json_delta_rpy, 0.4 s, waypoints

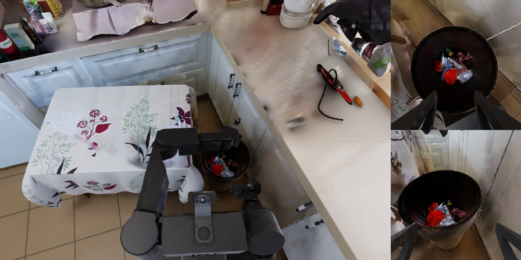R 286 -231 -77, 94 2 -34, 3 -100 1, 99. L 476 -178 -3, 28 -17 -94, -50 -87 1, 47. Camera -103 35 1054, 52 -2 -85, -3 -100 1

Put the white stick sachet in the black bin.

{"right": {"position": {"x": -0.1, "y": 0.2, "z": -0.2}, "rotation": {"roll": 0.0, "pitch": 0.1, "yaw": 0.0}}, "left": {"position": {"x": 55.9, "y": 117.8, "z": 51.4}, "rotation": {"roll": 2.9, "pitch": 7.9, "yaw": 23.3}, "grip": 0.48}}
